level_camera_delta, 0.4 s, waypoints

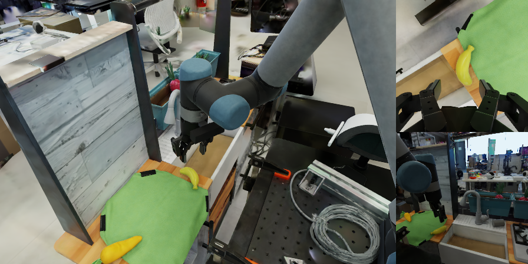R -15 556 571, -3 100 4, -84 0 -54, 58. Camera 663, 0 63 77, 100 0 0

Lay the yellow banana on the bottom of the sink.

R497582496500503499499
